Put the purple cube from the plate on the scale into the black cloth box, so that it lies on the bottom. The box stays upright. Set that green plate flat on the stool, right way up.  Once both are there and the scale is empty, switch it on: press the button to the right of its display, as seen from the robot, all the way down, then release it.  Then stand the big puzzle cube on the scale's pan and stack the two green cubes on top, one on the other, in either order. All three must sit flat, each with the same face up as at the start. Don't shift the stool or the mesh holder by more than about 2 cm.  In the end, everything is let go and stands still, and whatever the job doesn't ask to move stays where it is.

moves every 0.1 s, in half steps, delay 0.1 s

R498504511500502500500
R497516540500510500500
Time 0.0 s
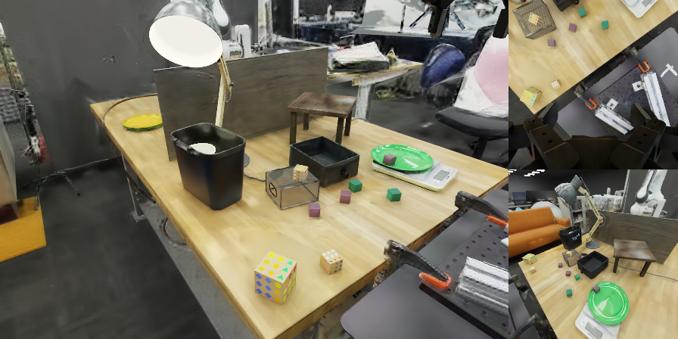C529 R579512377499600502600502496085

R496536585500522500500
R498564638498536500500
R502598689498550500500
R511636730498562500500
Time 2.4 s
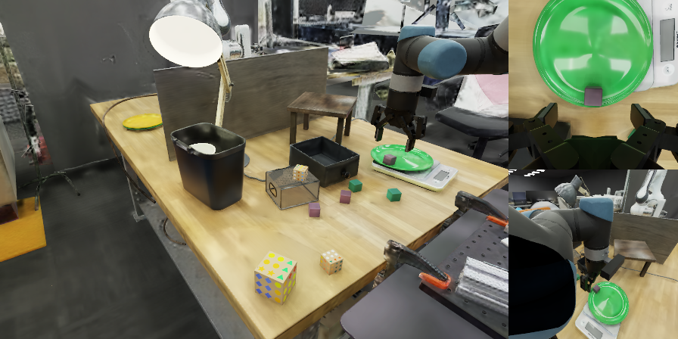C529 R597591453500600500558500419085

hold
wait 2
R498512500500504500469
R498524500500506500469
R498536500500506500469
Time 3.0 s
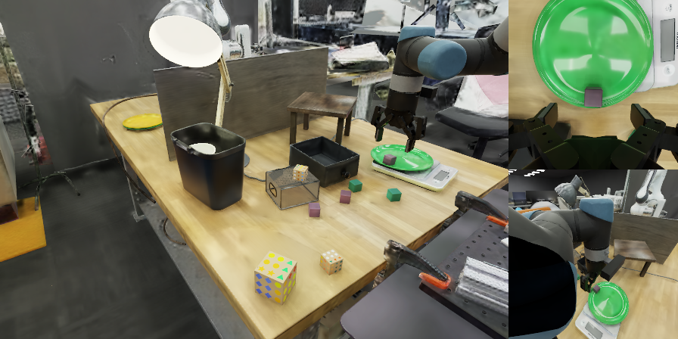C529 R597592454500600500557500418085

R498542500
R500546498500502500476
R500542498500502500490
R499536496
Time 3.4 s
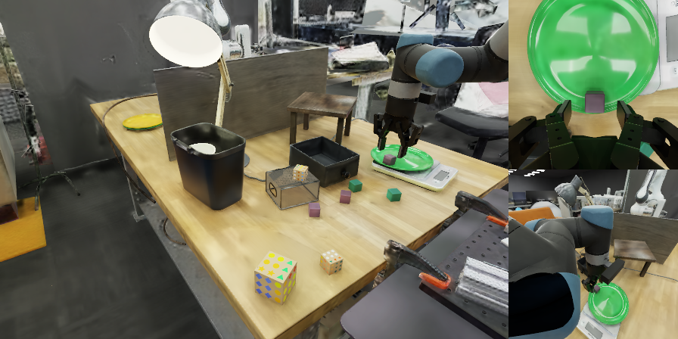C529 R597596454500600500556500417054

R499526496498500500484
R499518496498500500484
R499510496498500500484
R499506496
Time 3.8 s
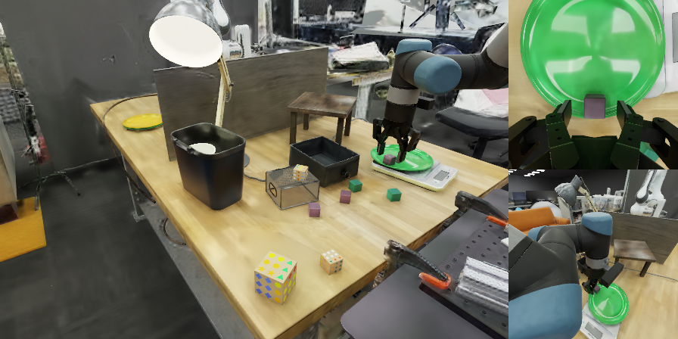C529 R597599454500600500556500417042

R500504498500500500491
hold
hold
hold
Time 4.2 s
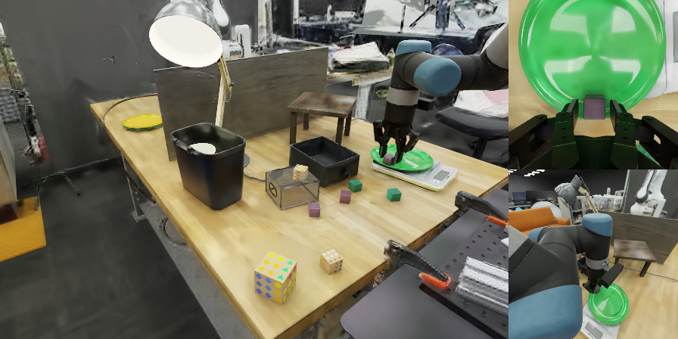C529 R597600454500600500556500417038

hold
hold
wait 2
R500498498500500500462
R498496500500500500462
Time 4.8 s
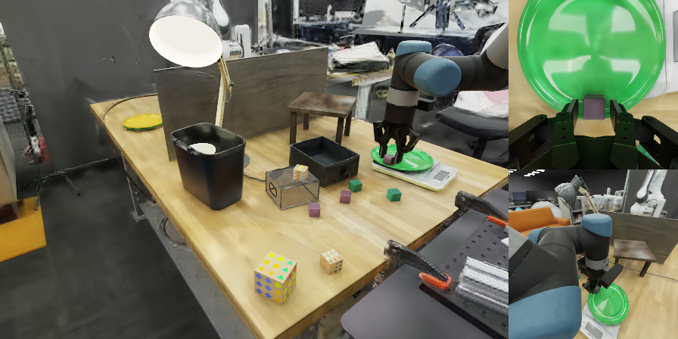C529 R597600454500600500555500417038

R498494500500500500462
R498492500
R498470500500500500470
R498446500500500500476
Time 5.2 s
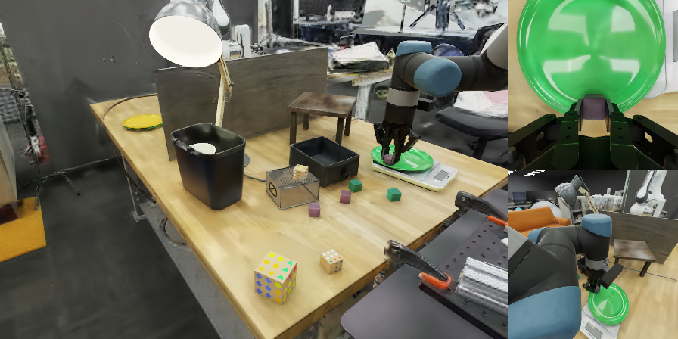C529 R597600454500600500555500417024

R480424503500500500476
R461408507500502500476
R461422507
R466442506
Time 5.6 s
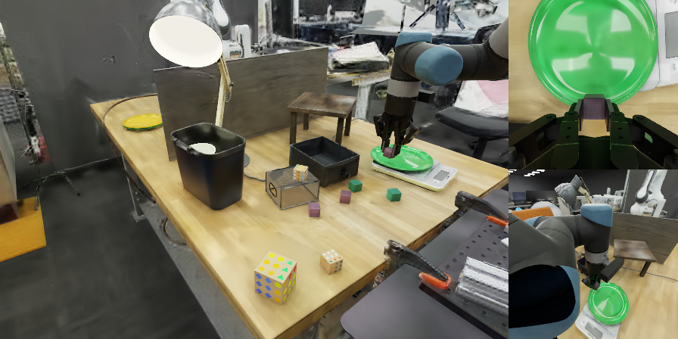C529 R594592454500600500555500416024

R479464505
R488478503
R494486501
R496490501
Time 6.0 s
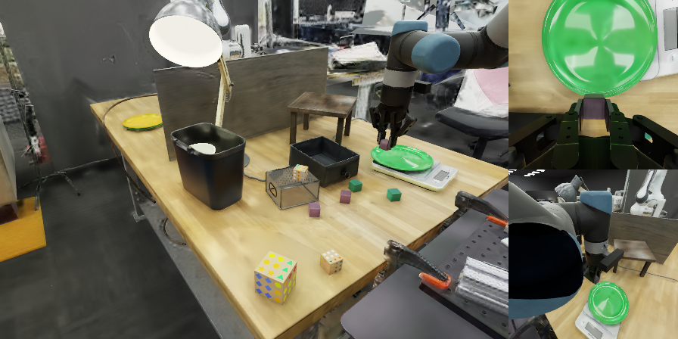C529 R592588454500600500554500416024

R498494500
hold
hold
hold
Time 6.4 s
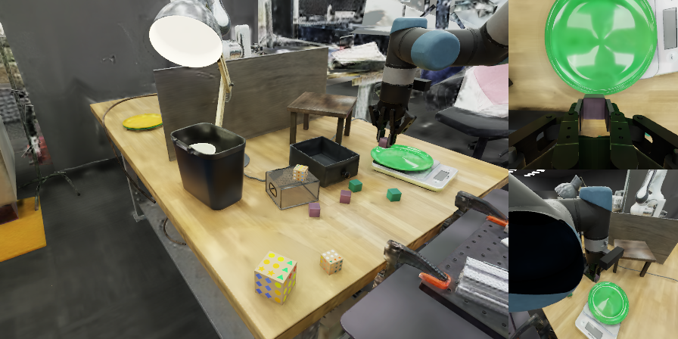C529 R591587454500600500555500416024

R502504500
R502504500
R502504500
R502504500
R502504500
R502504500
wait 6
R452496515
R343490541500502500490
R231486552500504500490
R249486543
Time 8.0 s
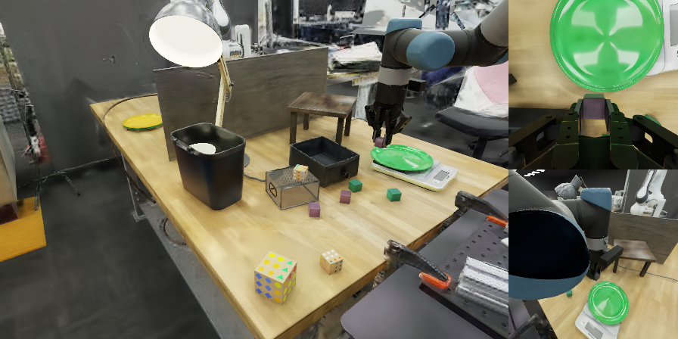C529 R582587457500600500554500416024

R250488529
R324492511
R385494503
R434496499
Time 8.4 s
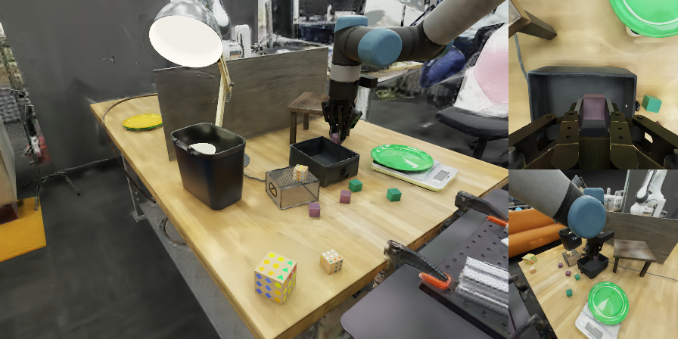C529 R555586461500600500553500415024

R467498498
R485498497
hold
R508500498
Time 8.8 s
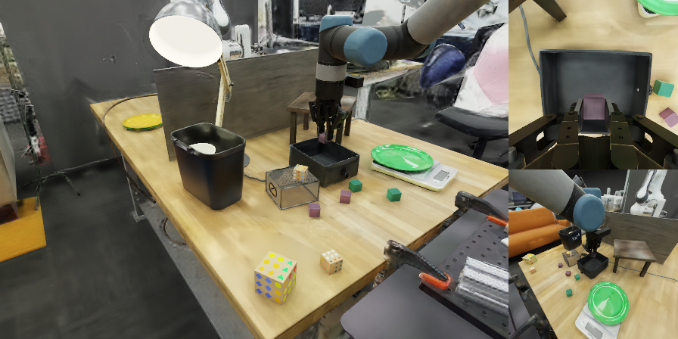C529 R549585461500600500553500415024

R512500499
R513500501
R513500501
R509498502
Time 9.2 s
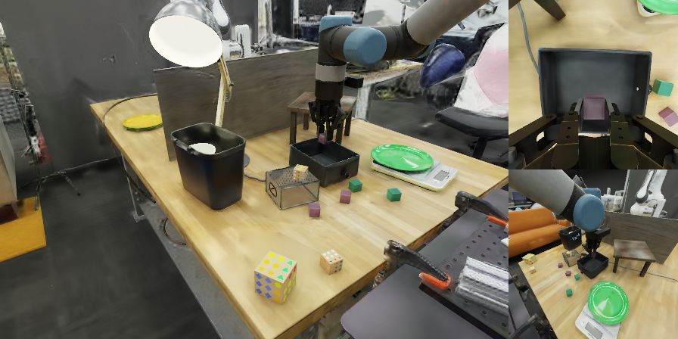C529 R550586461500600499553500415024

R507496503
R502496501
R499496502
R497498503
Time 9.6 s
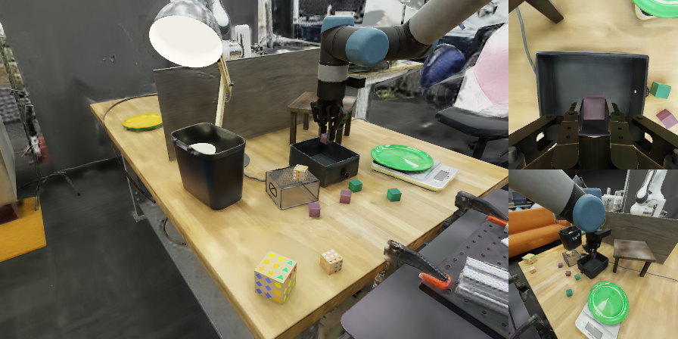C529 R551585461500600499553500415024

R497498503
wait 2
R496512501
R496524501500502500490
R496536501
R498546500500504500490
R498552499
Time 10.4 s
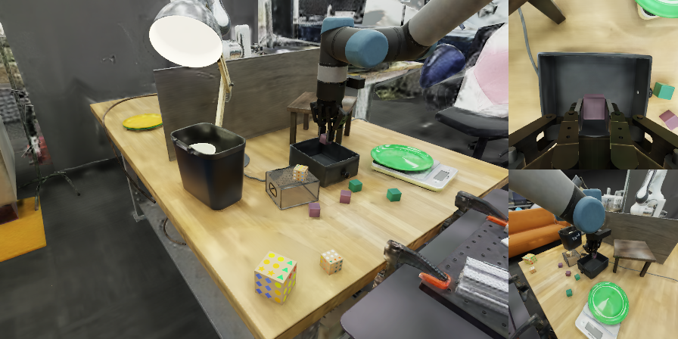C529 R551587462500600501553501415024

R497556497
R499558496
R499560496
R501560494
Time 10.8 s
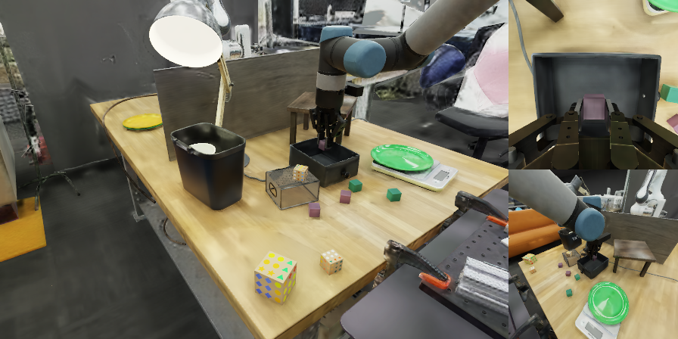C529 R551593462499600501552501414024

R501560494
R501560494
R501560494
R501548494
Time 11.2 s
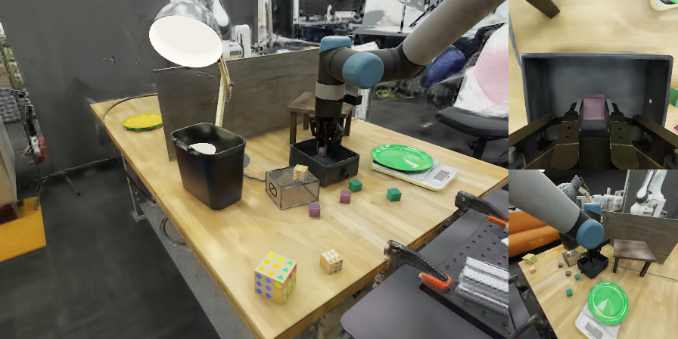C529 R551599462499600501552501414024

R501542494
R501536494
R501530494
R501526494
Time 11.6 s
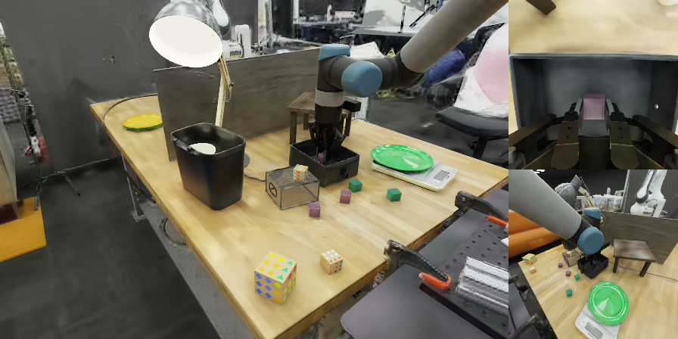C529 R551603462499600501552501414024

R501520494498502499525
R501516494498502499525
R501512494498502499525
R501510494498500499525
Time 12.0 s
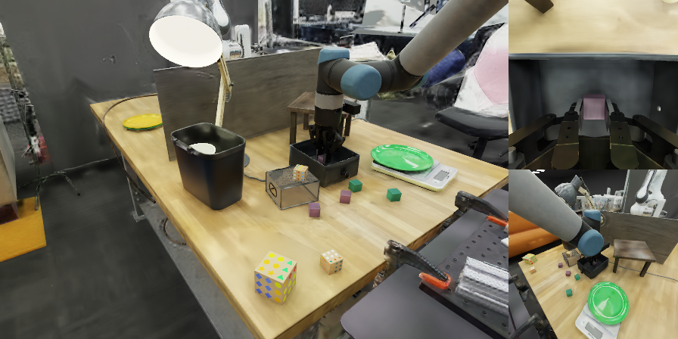C529 R551604462500600501551501414025

R501510494498500499524
R501508494498500499510
R499506496
R499504496
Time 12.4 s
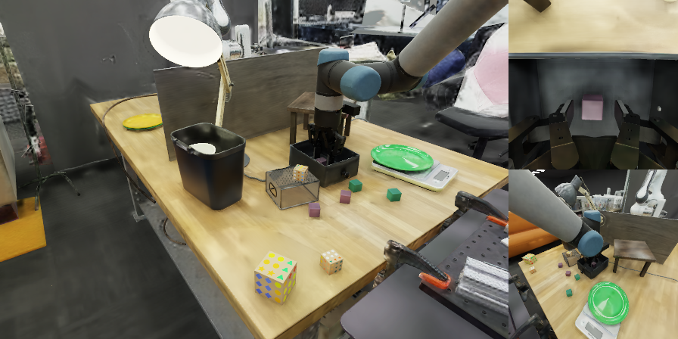C529 R551605461500600500551500414049

hold
hold
hold
hold
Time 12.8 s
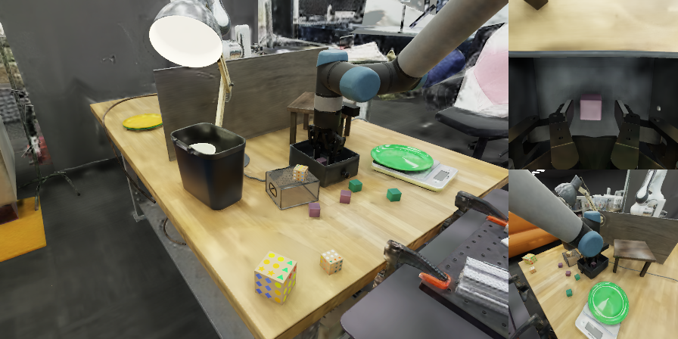C529 R550605461501600499551499414049

hold
R500468502
R500438502
R520410497506514501493
R539388493514528499493
R563378487520540499493
R580374483524550498490
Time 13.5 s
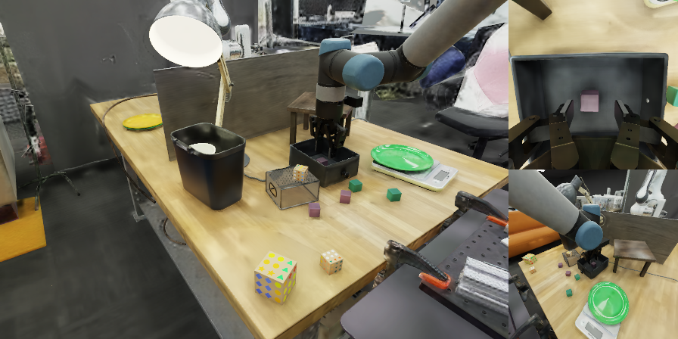C529 R553595460501600502545501411045

R594372480526554498500
R604370477528558497500
R582400483522544497500
R559430488516530498500
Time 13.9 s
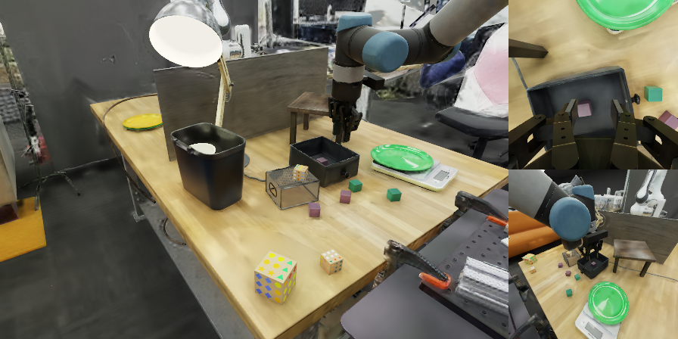C529 R564580458504599512525510404039

R535458494510518500500
R518478500506510501500
R511486502504504501500
R507492503
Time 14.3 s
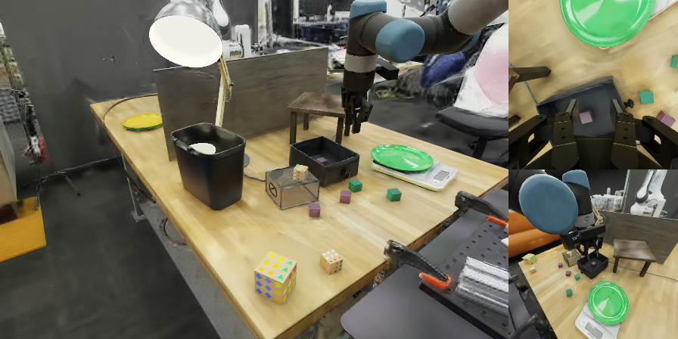C529 R568576457505599515518514402039

R505494503
R502496501
hold
hold
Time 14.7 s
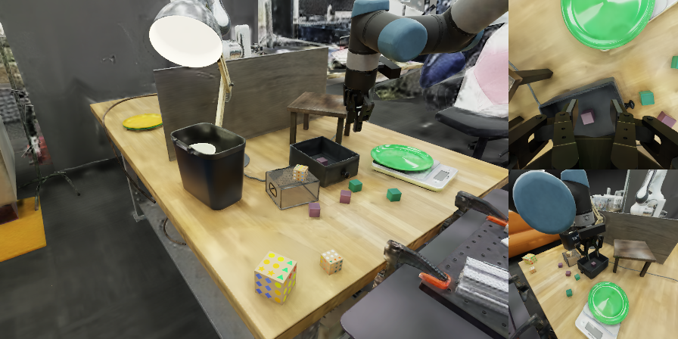C529 R568575457505599516517515403039

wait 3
R500504500500504500500
R506514499501512498500
R516526496507524494500
R529540491511536493500
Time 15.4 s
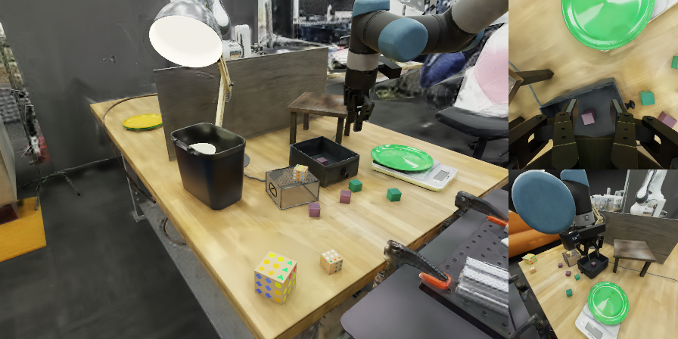C529 R569575457506598517515516402039

R540554486516550490500
R551562482522562491500
R560568475528572489500
R567568470535580490500
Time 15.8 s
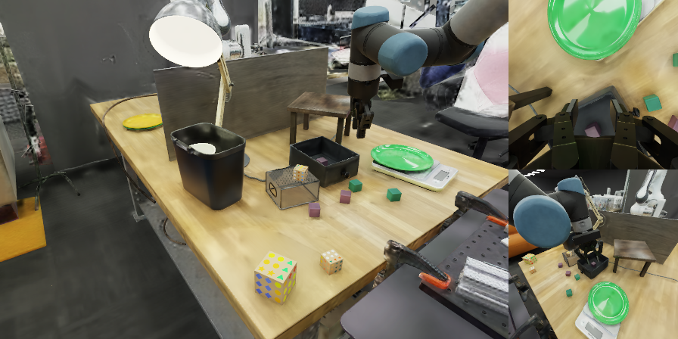C529 R574581456514597522494523403039

R572566464539584491500
R575560460541584492500
R572552456542582496500
R567542455543576498500
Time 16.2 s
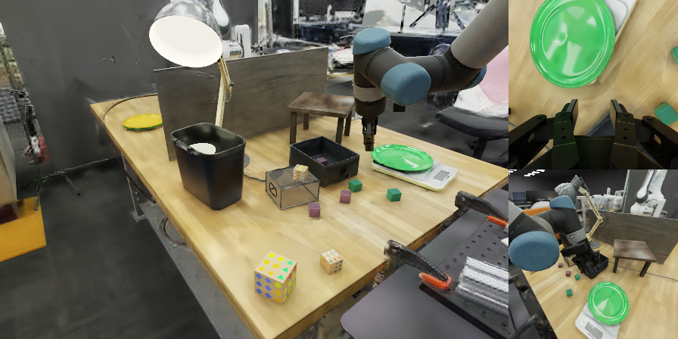C529 R582589452526592530463538415039

R560534457539566499500
R550526461533554500500
R538518470525540500500
R524512480516526500500
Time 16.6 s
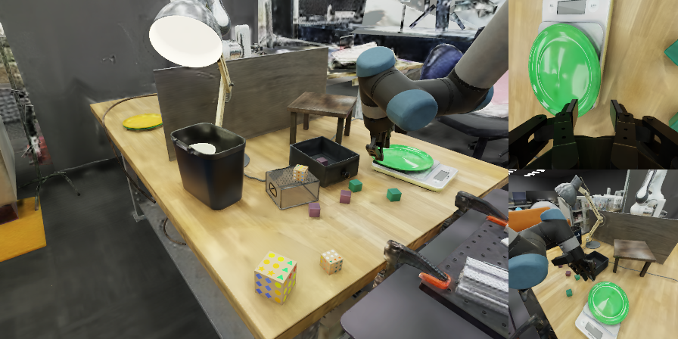C529 R589592447535586536443550435039

R513508487510516500500
R506506492504508499500
R503504495
R501504496
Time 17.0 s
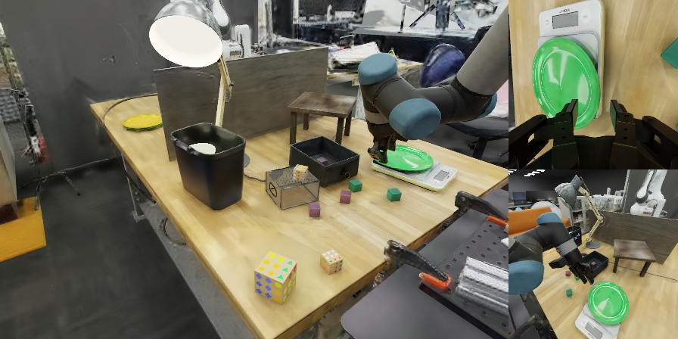C529 R591593446538585537439553441039

R500504498
R500504498
hold
hold
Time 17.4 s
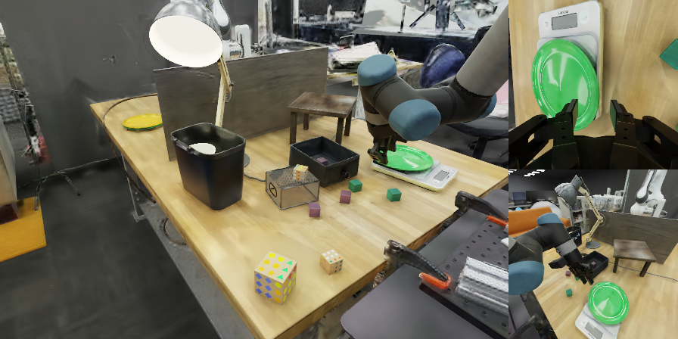C529 R591593446538585537439553441039

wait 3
R505510505
R508520508
R513530513
R516534517
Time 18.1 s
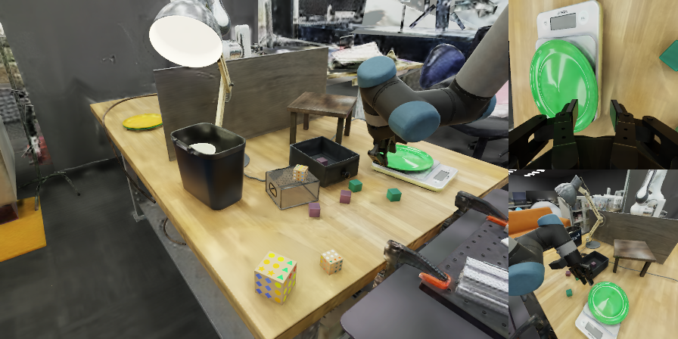C529 R592595446538585536439553440039

R519538518
R519538520
R519538520
R519538520
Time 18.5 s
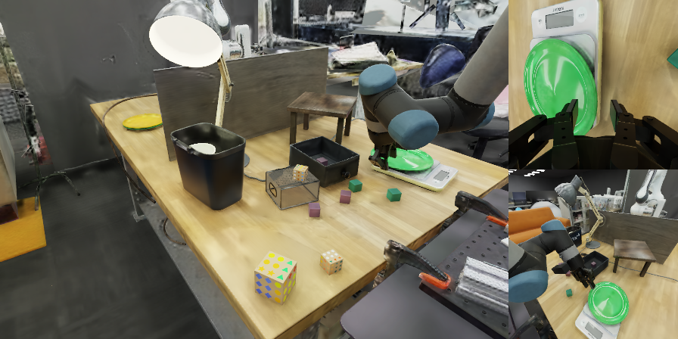C529 R594600447538585536439552440039

R515530519
R512524516
R509514512
R506506509
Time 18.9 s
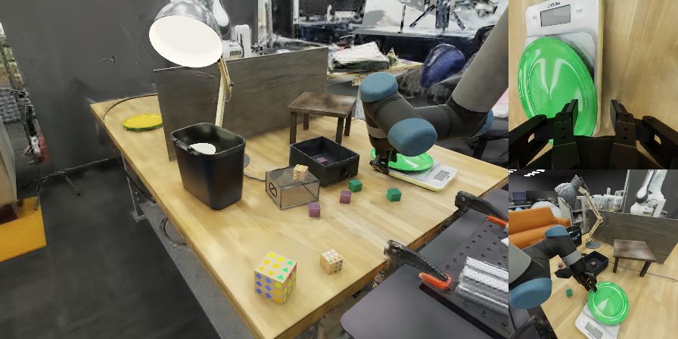C529 R595604449538585536439552440039

R504502507502498501461
R501500506502498501461
R501498506502500500461
hold
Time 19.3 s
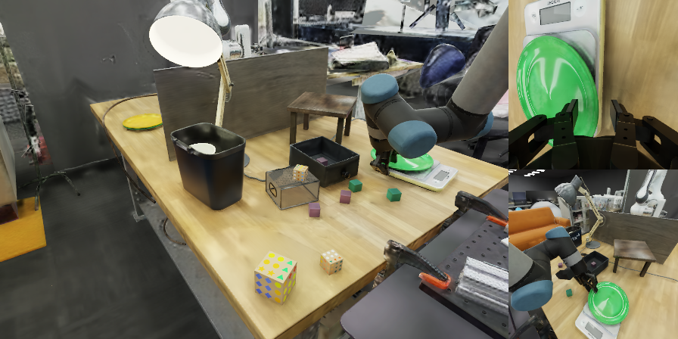C529 R596604450538585537440553440024

R500500500500500500469
R500500500500500500482
R500500498500500500488
R500500498500500500488
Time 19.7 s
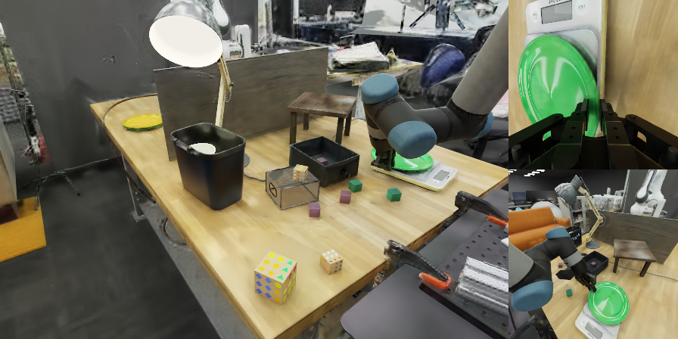C529 R596604450538585537440553441012

R500502498500500500488
R499502496
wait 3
R500498498505500495490
R500494498510500489490
R500486498518500479490
R500478498526500471490
R496462501533496465490
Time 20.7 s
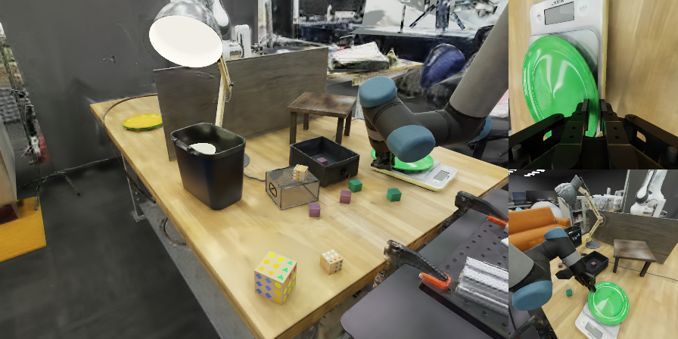C529 R596603450542581541443559443010

R493450504538492462490
R483420516541484464491
R471396525541478464492
R460368538538468468494
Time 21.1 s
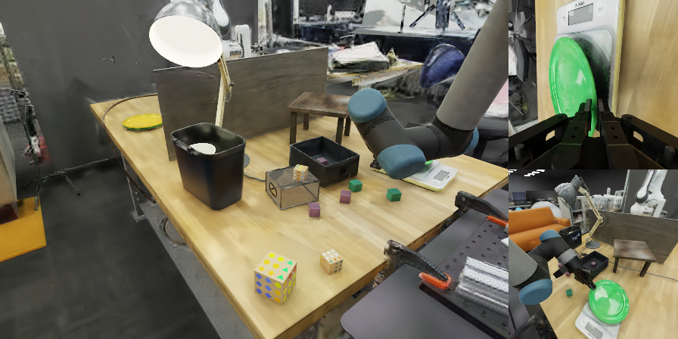C529 R595596451551566555455575452004

R450350549534462471500
R441334561528454479500
R452366550521462485500
R447360556516458490496
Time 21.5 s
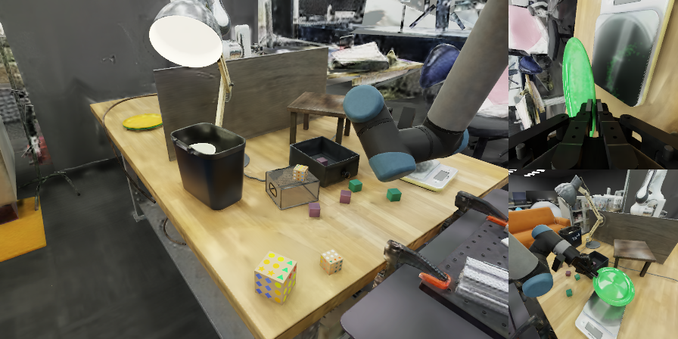C529 R589579457547552571471585456004

R446354560511454495496
R440340566508448498496
R453370554506458499496
R466404539504470499496
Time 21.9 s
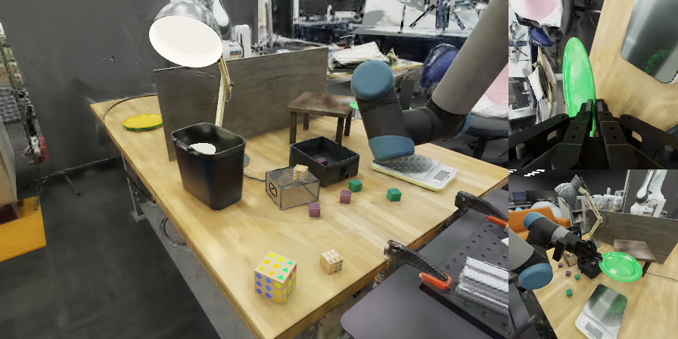C529 R583564464534549580481587455004

R481440523504482499496
R491466513502492500496
R496480507
R499486506
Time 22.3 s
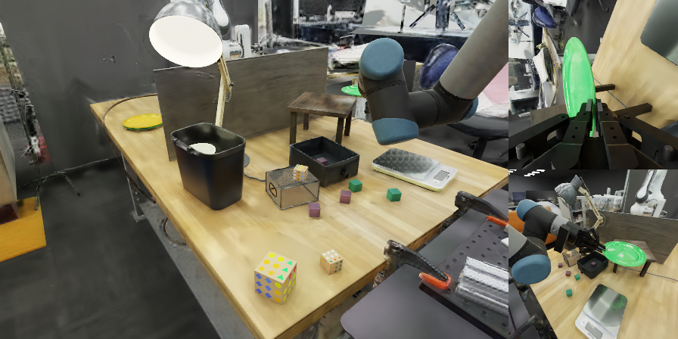C529 R580557466528548583485588454004

R501490504
R501494504
hold
hold
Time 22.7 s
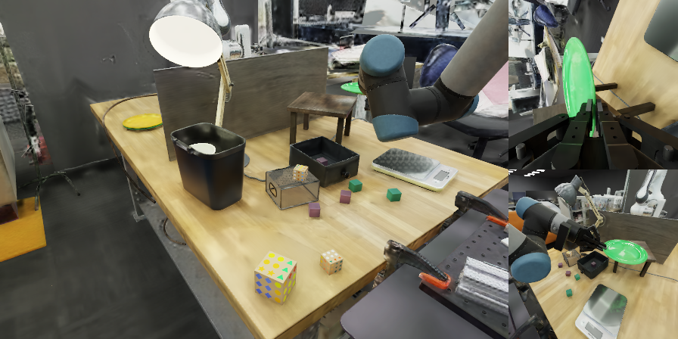C529 R580556467528548583485588455004

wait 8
R497504503500498500496
R492510516498490500496
R484520537494480501496
R475528559492468502496
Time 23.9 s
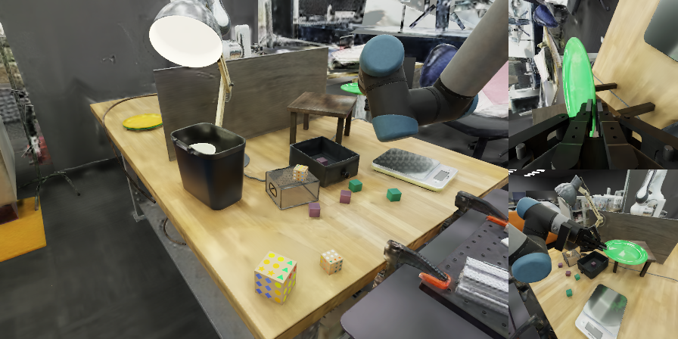C529 R580557468527548583486587454004

R468536582490458502496
R462538599490446502496
R458538609490438502496
R457536613495430503496
